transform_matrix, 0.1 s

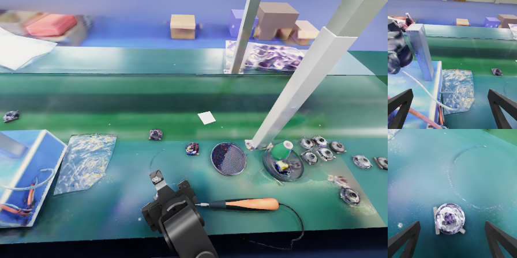R 371 -96 50, 53 32 -79, 52 -85 0, 86. L 357 239 261, 94 -1 -35, 0 -100 4, 99. Camera 258 -157 541, 59 -5 -81, -4 -100 3
right matrix: 0.671 0.523 0.526 0.371 0.412 -0.852 0.322 -0.096 0.616 0.001 -0.787 0.050; gripper: 0.086
left matrix: 0.345 0.004 0.938 0.357 0.035 -0.999 -0.009 0.239 0.938 0.036 -0.345 0.261; gripper: 0.099

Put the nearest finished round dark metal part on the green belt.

right matrix: 0.670 0.521 0.529 0.373 0.409 -0.854 0.323 -0.092 0.620 0.000 -0.785 0.038; gripper: 0.087
